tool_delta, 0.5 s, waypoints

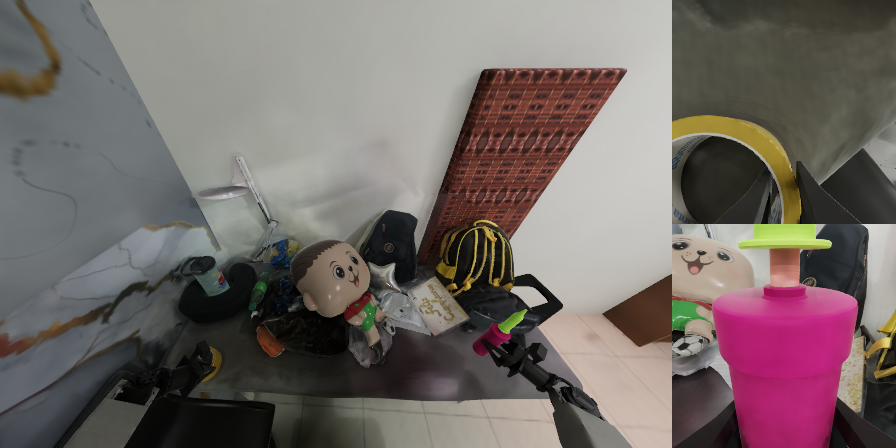R 527 715 272, -61 0 79, 79 0 61, 46. L -447 808 211, 34 83 44, 79 0 -61, 15. Base. Camera 878, 0 61 79, 100 0 0

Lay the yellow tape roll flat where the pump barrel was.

R500500500500500500486 L514514469499501500485 B500500500
